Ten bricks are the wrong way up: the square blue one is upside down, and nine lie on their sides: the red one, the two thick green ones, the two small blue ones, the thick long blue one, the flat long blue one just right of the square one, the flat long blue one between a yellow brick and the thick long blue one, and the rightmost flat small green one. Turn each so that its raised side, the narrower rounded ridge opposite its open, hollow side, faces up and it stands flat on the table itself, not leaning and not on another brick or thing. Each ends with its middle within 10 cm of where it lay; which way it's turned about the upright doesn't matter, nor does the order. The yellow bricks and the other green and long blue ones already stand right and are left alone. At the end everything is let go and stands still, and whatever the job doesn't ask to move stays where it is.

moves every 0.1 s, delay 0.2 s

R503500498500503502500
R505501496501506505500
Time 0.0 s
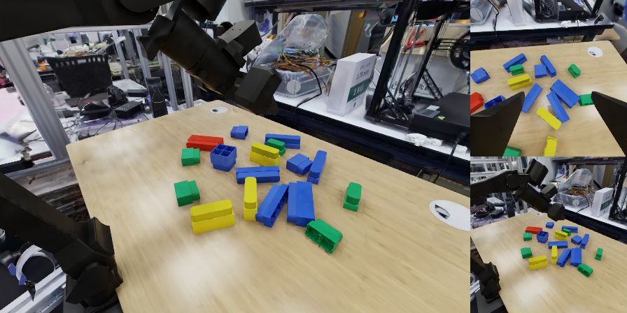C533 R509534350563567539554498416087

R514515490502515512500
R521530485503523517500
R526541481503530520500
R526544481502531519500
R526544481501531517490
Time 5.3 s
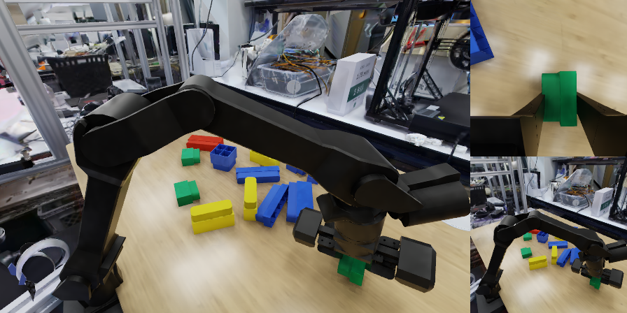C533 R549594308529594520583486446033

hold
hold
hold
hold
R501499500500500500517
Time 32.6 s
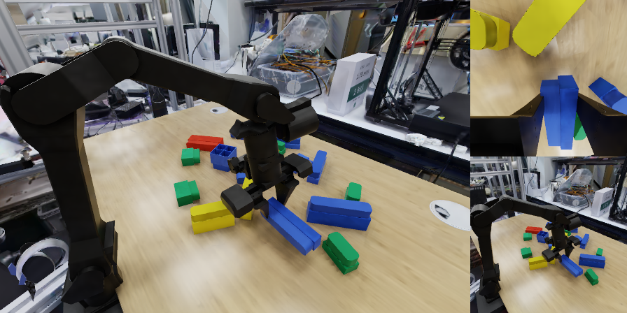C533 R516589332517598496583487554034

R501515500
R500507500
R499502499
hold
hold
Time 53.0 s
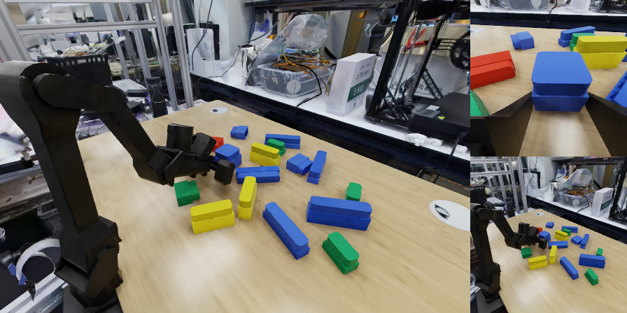C533 R486594392557544570578500437062

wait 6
R500500500500500500515
R500499500500500501515
R496495496500500501507
R493490492
R485487489497500506500
R479484488495500512500
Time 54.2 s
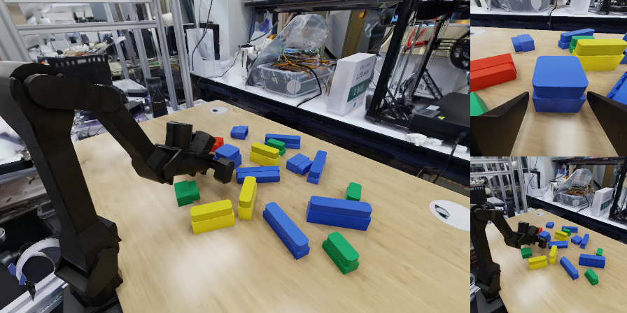C533 R485592392556543570578500437076

R477488496492501521500
R477493504490503527500
R476496511487505532500
R477498514484508534500
R477501517481512536500
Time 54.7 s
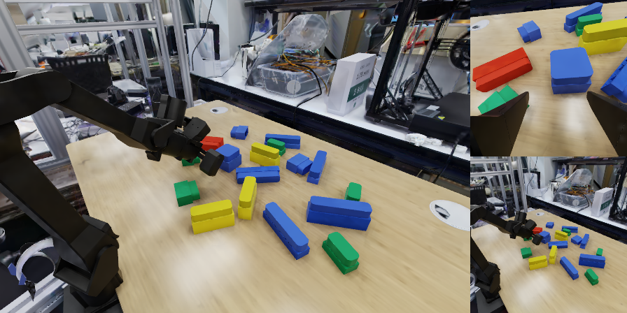C533 R475586390542567561573515434076

R478503518479515535500
R478504518476518533505
R478504519474520531505
R482504517475520525500
R485503515477518520500
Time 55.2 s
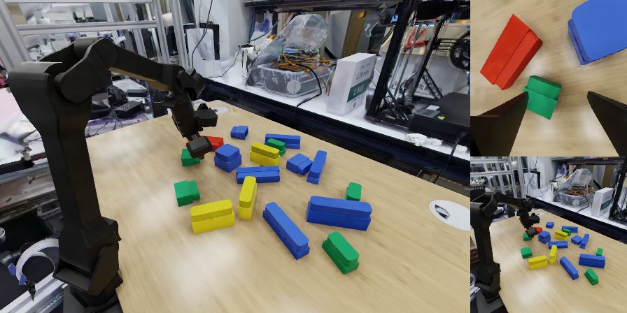C533 R464587399504597525540521411079

R490502509484512512500
R494501504491507507500
R497501502496503503500
hold
hold
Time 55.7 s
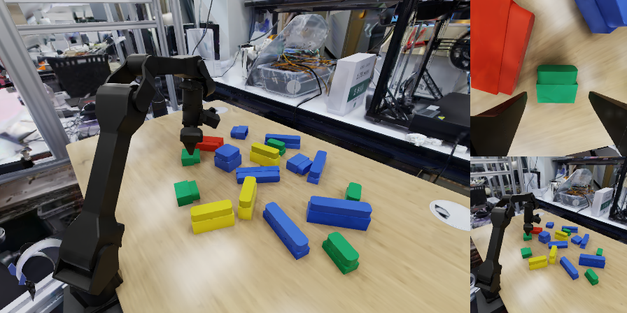C533 R458588405483598497516500401081

hold
hold
R499511499
R498521499
R498523500
R499519500
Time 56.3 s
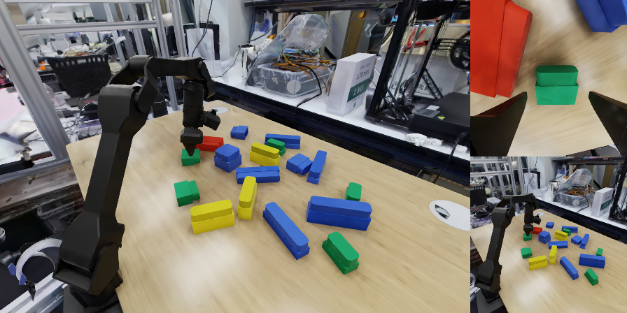C533 R458590405482598496515499401081

R499512500
R499506500
R499503501500500500473
R500503500500500500473
R500502500500500500486
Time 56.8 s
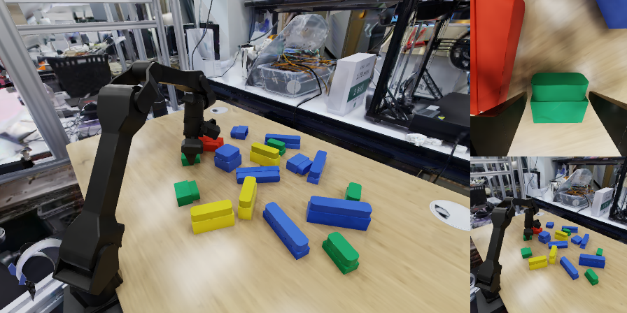C533 R458597404482598496515499401074

R499501499500500500495
R499501499500500500495
R500501499500500501495
R500501500500500501505
hold
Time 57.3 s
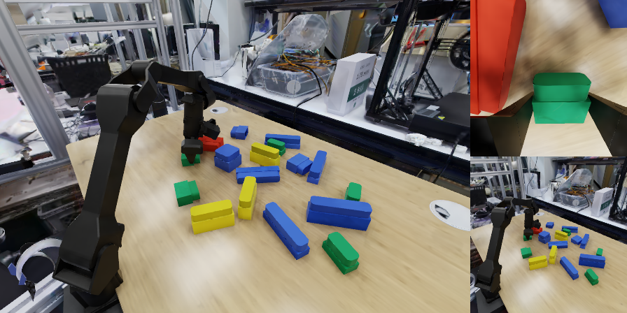C533 R457597405482598497515500401060

hold
hold
R499493499502498498500
R499485500504496497500
R495482502513488491500
R491481504522480485500
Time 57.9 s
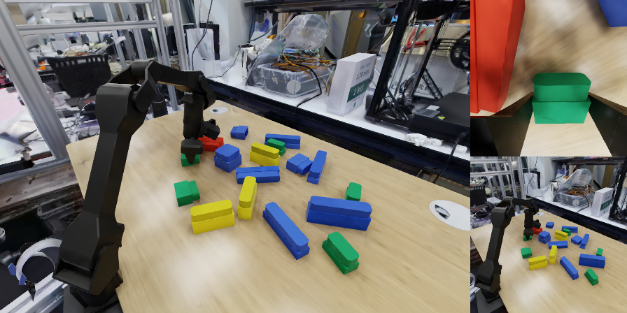C533 R457596404483598498516501401060

R488484505528475479500
R488487505530474477500
R487489504529476475500
R487490504528477474500
R485490504529479472500
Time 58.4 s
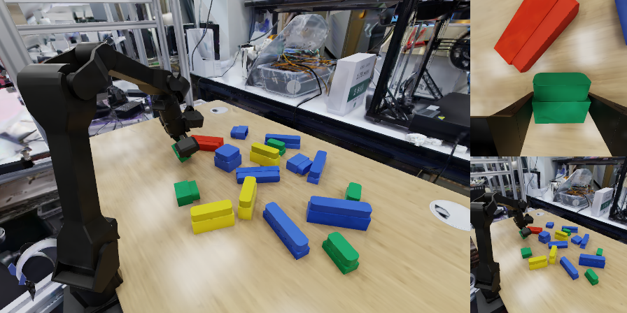C533 R452590406505593535555527421060

R485491504530480471500
R485493502528484472500
R486494502526488474500
R487496501523492478500
R488498501520493480500
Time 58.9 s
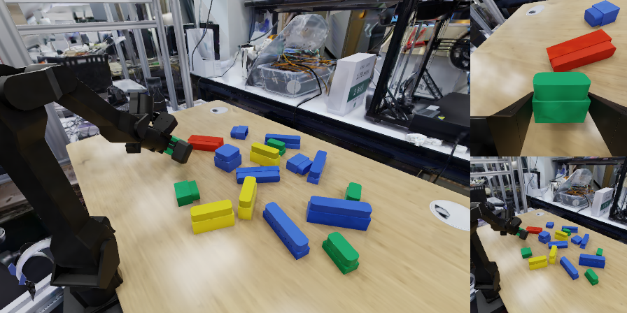C533 R445587407521558579589521461060

R490501501517496483500
R491503500515497485500
R494508500511499490500
R496511500508499493500
R497510501504499497500
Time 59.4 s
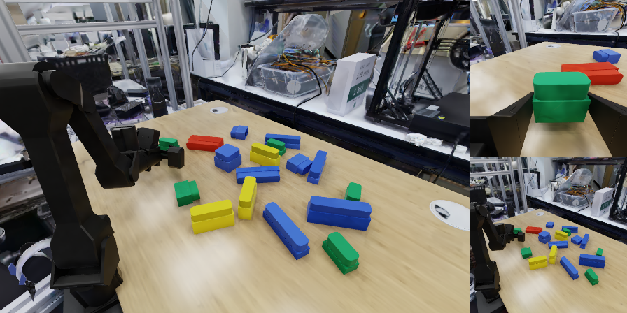C533 R439588408525524594597503474060

R499508501
R499504501
hold
hold
R500498501
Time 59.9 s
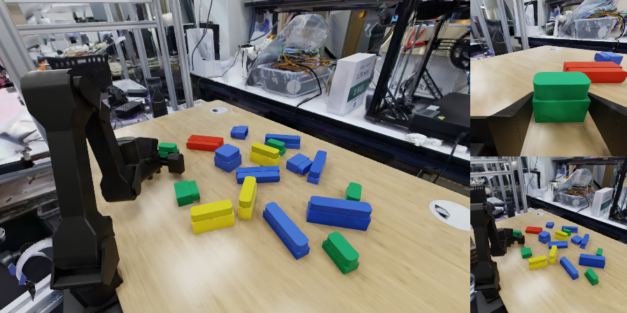C533 R439593408525518595597500475060

R501498501
R500498501
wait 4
R500499501501500500517
R501499500500500500517
R500493499500500500510
R500487499
R504474502497501500500
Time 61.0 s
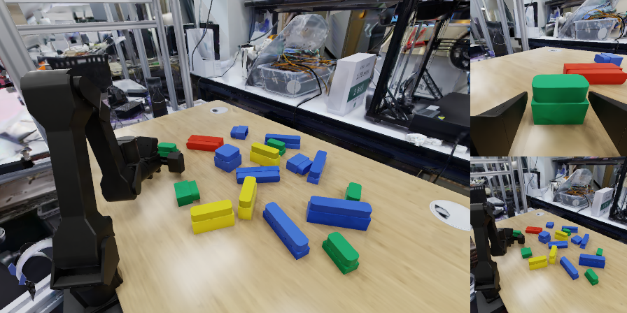C533 R439591408525517595597500475078

R508465504493501501500
R515471510487502502500
R519481514483502503500
R525492517477503505500
R528497519475504507500
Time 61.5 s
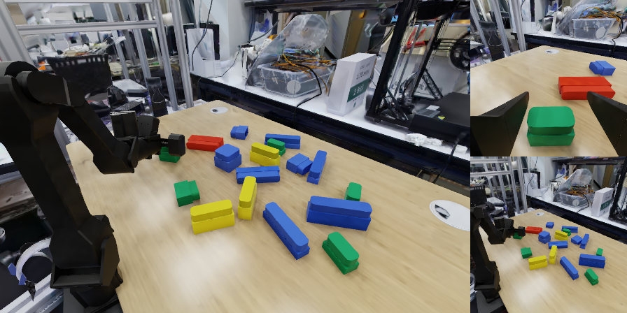C533 R443579411526530592596498473076

R530503521472505510487
R530508522470506511487
R530510521470506513491
R528510521471507513500
R524509517475507512500
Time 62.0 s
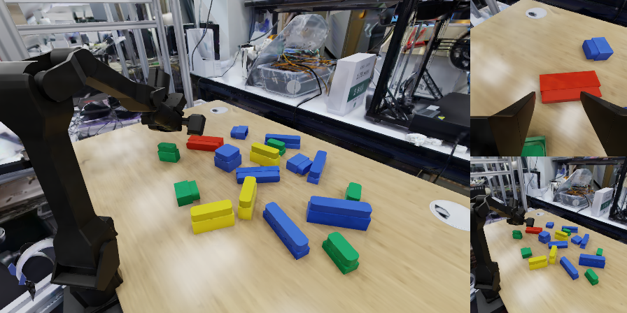C533 R457580421525572565594498466060

R520509514479507510500
R513508510486505507500
R508506506492502505500
R503504503497501502500
hold
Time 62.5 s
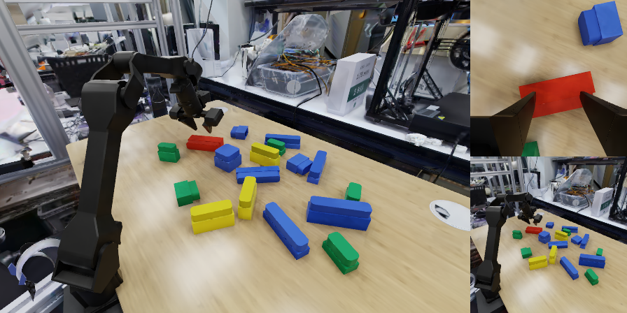C533 R467585428516593532590499456058

hold
hold
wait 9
R501506501
R501511502
R501514501
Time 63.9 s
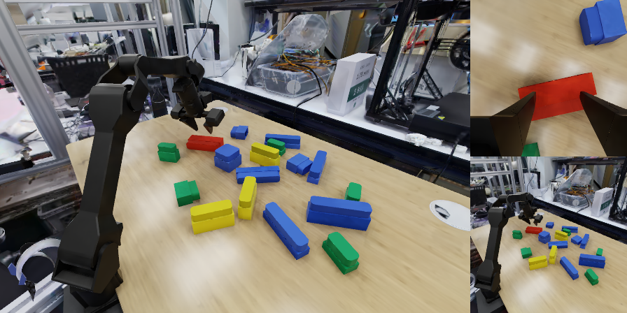C533 R467585429515594531590500456058

R501514502
R501513502
R500509502
R501506500
R496504496
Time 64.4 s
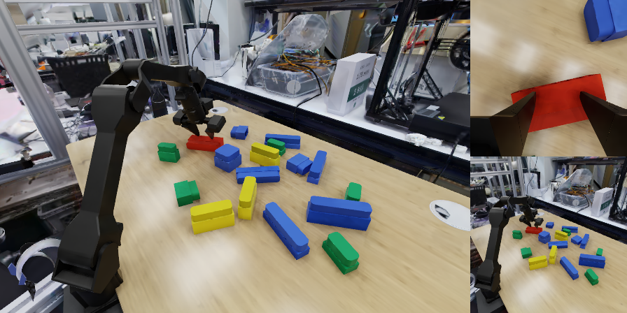C533 R467591430515594531590500455058

R491505491499501500500
R489504490
R489504489499502501500
R489504488499502501500
R489504489
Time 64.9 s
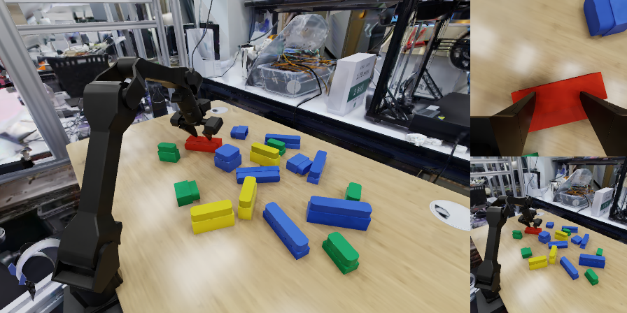C533 R465591428517593532589500454058

R489504489499502501500
R489504489
R490505490498502500500
R493504493
R493504493
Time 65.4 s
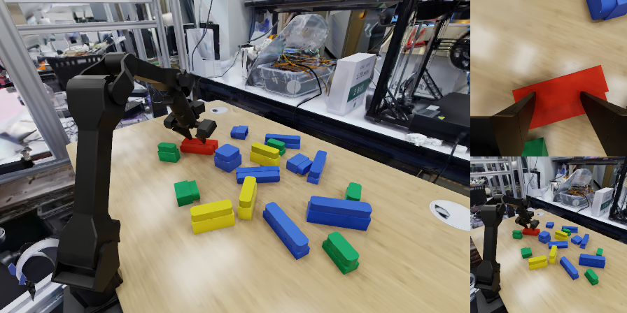C533 R461591423518593531587500451058

R492504492499501501500
R492504492
R493504492
R494504493
R496504495
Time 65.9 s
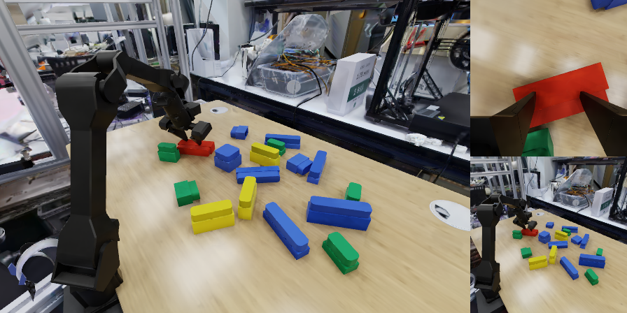C533 R457591420518593531586500449057

R498504497
R499503498
R498492498
R499480497
R499484499
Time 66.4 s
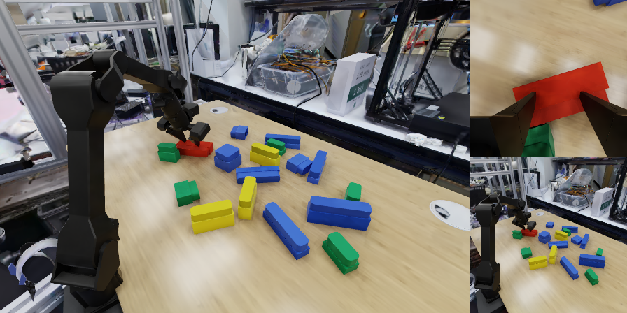C533 R456591419518593531586500449057

R500493500
hold
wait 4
R500496498499504503500
R499491497499507505500
R499492493499517513500
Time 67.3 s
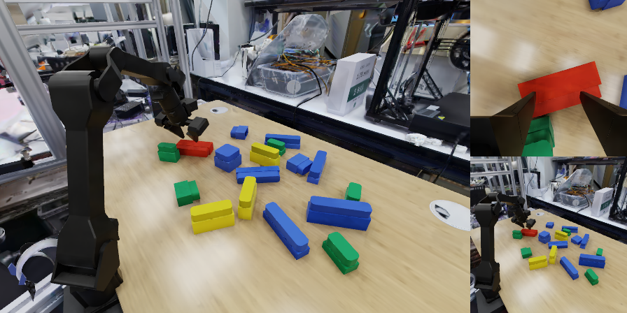C533 R456587418517594529586500449057

R498497489498525519500
R499501489496532524500
R499502491494535525500
R500502495493535524508
R501503498493535523508
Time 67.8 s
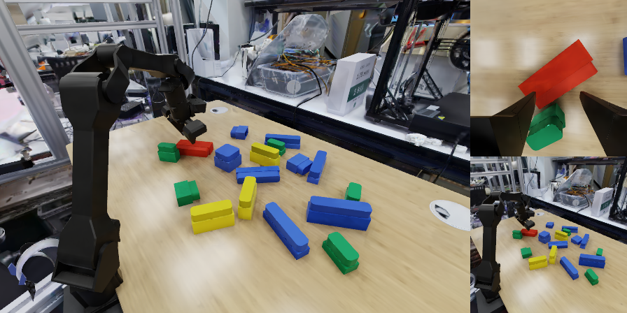C533 R455585414501598521557516420057

R502503503492536523510
R502504506491537523500
R503503508491534521500
R504504510491531520500
R502503508493521514500
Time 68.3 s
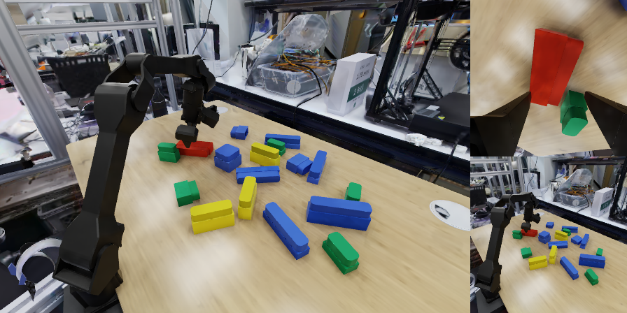C533 R456586415475596514491512401070

R501502506496513508500
R501502503498505503500
hold
hold
hold
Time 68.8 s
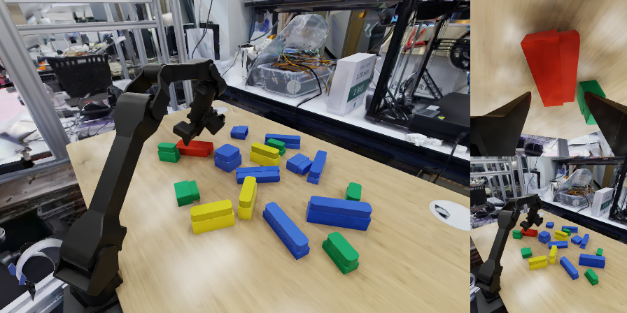C533 R457588418463592514463499407070

hold
R498509502
R497520502
R496523502
R497520502
R498513501
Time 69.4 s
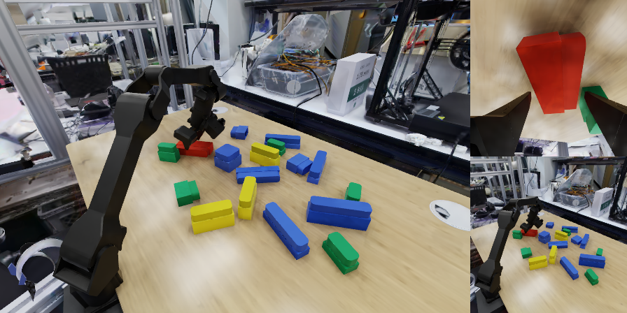C533 R456593418463592514463499407070

R498508500
R499503500500500500479
R500501501501500500479
R501501500500500500491
hold
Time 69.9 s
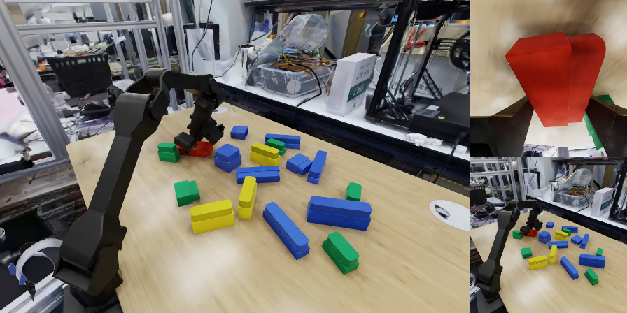C533 R455597418463592514463500407056

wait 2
R499500500500500500506
hold
R500493500
R501485499
R503465498503498498500
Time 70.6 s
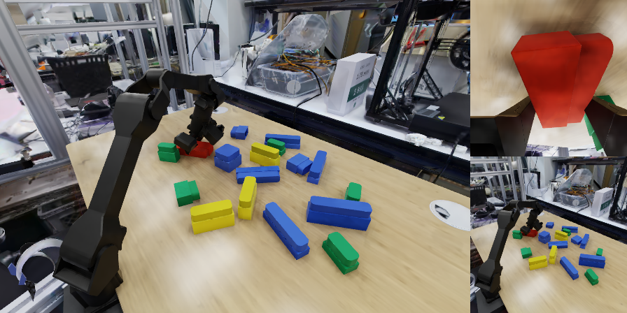C533 R455597419463592515463500407053

R504449495505496496500
R506447491513488487500
R506454488520481480500
R506469488523477474500
R505481487523477472500
